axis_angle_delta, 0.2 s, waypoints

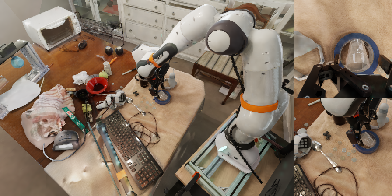R 479 45 52, -45 -19 -87, -40 92 1, 80. Camera 37 560 888, 45 -40 -80, -66 -75 0

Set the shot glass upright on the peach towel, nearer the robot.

position: 0.7 0.4 -0.8; rotation: -0.80 -0.31 0.52 0.6; gripper: 8.0
